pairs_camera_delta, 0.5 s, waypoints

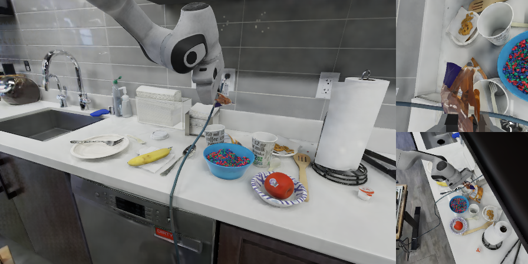R 65 -139 705, 25 60 76, -26 80 -55, 12. Camera 400, 1 -92 -38

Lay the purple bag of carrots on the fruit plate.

position x=-100 y=+6 z=-19 rotation rx=+0.0 ry=-1.8 rz=-1.0 grip=-5
